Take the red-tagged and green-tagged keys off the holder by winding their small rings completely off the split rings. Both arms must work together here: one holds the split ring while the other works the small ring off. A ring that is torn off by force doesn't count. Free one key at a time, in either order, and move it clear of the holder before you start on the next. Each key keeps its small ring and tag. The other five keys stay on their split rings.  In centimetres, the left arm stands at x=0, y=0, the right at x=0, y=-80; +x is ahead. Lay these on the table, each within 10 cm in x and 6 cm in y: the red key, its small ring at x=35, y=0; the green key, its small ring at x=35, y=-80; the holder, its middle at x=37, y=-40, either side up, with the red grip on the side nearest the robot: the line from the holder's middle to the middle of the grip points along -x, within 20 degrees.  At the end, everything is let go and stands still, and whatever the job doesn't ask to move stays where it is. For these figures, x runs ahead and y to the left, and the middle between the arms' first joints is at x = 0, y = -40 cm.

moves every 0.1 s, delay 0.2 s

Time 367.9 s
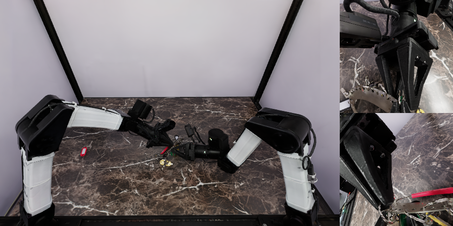C541 R502649362404518519527567569028 L502643364585551486485498401002

R500500501500500500495
R500500501500500500495
R500500501500500500495
R500500500500500500495
R500500500500500500495
R500500500500500500495
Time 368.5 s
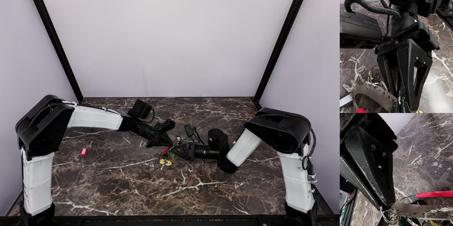C541 R502649362404518519526567570023 L502643364585551486485499401002

R500501500500500500495
R500501500500500500495
R500501500499500500495
R500501500499500500509
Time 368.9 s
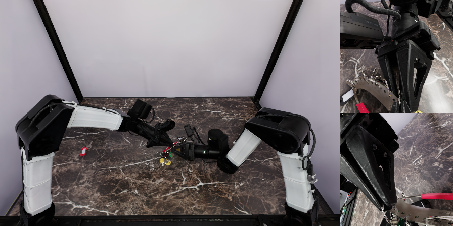C541 R502648361403518519526567570019 L502643364585551486485499401002

hold
hold
hold
hold
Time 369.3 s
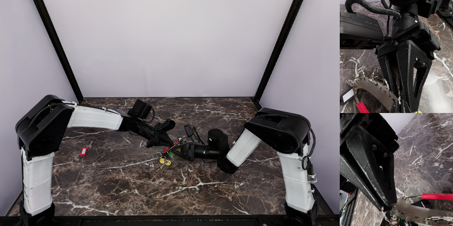C541 R502648362403518519526567570019 L502643364585551486485499401002

hold
R503500501505497498500
R506499502509495496500
R505499502509495497500
R507497502511493496500
R508495503513492495500
R508494503514491496500
